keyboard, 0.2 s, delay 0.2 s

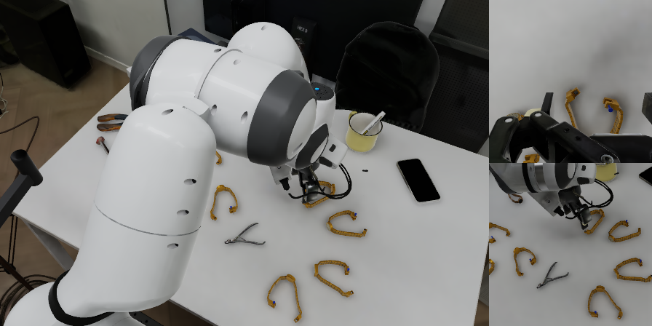R 148 905 622, 0 100 -1, -22 1 97, 89. Camera 962, 0 79 62, 100 0 0

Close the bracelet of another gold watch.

> d3 f4
